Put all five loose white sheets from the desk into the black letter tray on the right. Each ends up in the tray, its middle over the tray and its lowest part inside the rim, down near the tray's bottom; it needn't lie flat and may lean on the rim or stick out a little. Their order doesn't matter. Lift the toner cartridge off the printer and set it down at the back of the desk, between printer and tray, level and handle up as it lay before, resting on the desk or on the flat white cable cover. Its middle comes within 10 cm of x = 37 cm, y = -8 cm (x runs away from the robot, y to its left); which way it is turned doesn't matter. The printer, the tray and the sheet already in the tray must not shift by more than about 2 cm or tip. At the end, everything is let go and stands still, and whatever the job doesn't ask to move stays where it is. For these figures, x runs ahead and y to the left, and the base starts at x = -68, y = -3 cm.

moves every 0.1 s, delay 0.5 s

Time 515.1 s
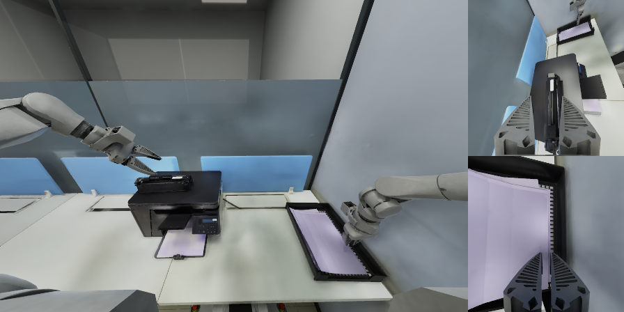C527 R640667344521597515598479498020e634532270 L414580380547578541510541409074e381524259 E500527

R451477502501500512510
R460481502501500510506
R473486503501499506505
R482491503501499504500
R492498498
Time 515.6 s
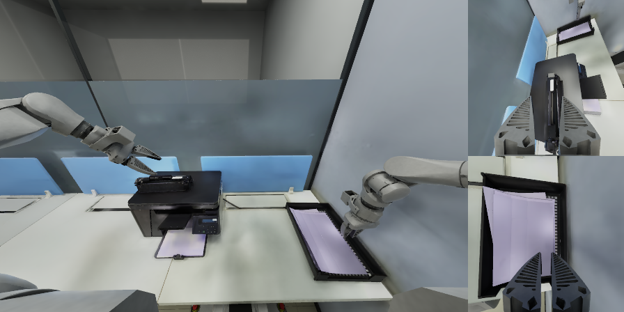C527 R630651344513598514599487498027e635532264 L414580380547578541510541409074e381524259 E500527

R497500497
R499500498
R499501497
R499502497
R499503496
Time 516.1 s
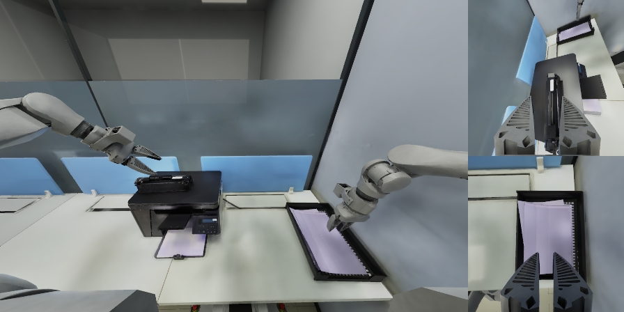C527 R614644345500599516600500498035e635531263 L414580380547578541510541409074e381524259 E500527

R499502498
hold
hold
hold
hold
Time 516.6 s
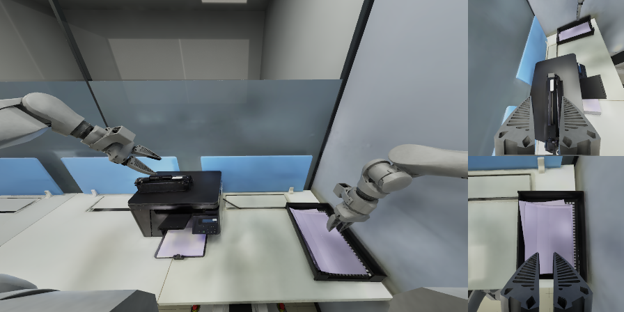C527 R614643345500599516600500498035e635531263 L414580380547578541510541409074e381524259 E500527

L499505502497501499491
L499510505496500499491
L498492509501500499495
L499483508503500500500
L500494502
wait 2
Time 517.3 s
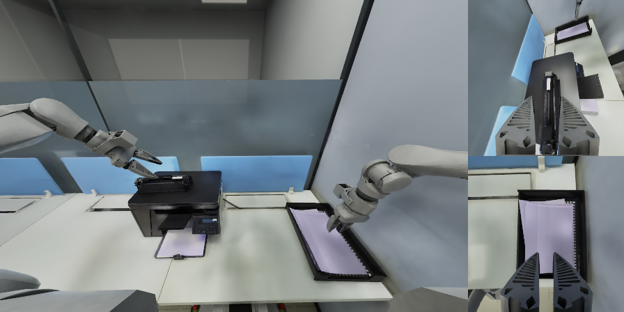C527 R614644345500599515600500499035e635531263 L414587379548580536510536407064e381523261 E500527

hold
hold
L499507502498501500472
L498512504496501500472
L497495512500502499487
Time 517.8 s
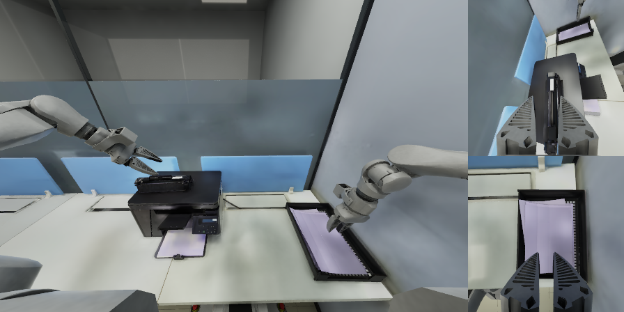C527 R614644344500599515600500499035e635531263 L413582381548579539511539408064e381523263 E500527

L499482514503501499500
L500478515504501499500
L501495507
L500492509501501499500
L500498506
